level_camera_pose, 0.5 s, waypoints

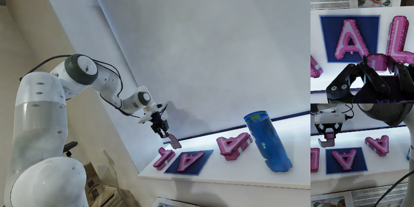R -51 232 915, 1 100 -1, -70 1 71, 49. Camera 421, -1 2 100, 89 45 0
R487558479501600499430501571049

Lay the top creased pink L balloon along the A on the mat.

R502567463501600499428501569008
